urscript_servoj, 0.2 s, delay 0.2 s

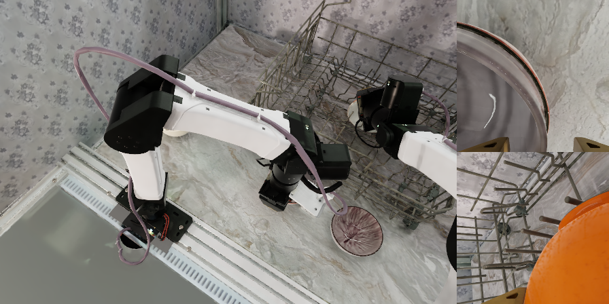R joints 31 118 83 7 3 69, 513 -9 133, 78 40 -48, -22 -55 -81, 12. L joints -60 96 69 -60 -6 31, 176 57 78, 11 2 -99, -99 -2 -11, 36. Camera -127 9 706, 45 28 -85, 54 -84 1
servoj([0.5344, 2.0669, 1.4563, 0.1143, 0.0520, 1.2044]) # right
rq_move(222) # right
servoj([-1.0386, 1.6720, 1.2030, -1.0494, -0.0980, 0.5478]) # left
rq_move(156) # left

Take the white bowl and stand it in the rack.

servoj([0.5337, 2.0682, 1.4531, 0.1131, 0.0568, 1.2032]) # right
rq_move(255) # right
servoj([-1.0380, 1.6699, 1.2006, -1.0404, -0.0955, 0.5511]) # left
rq_move(153) # left
